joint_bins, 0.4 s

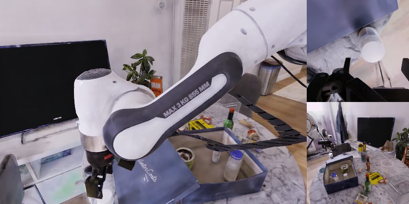R joints 29 55 16 -70 -17 130 8, 603 498 153, 8 6 -100, -63 77 0, 78. Camera 265 607 583, 65 -62 -44, -70 -72 -2

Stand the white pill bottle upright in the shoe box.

132 145 124 140 127 134 128 225
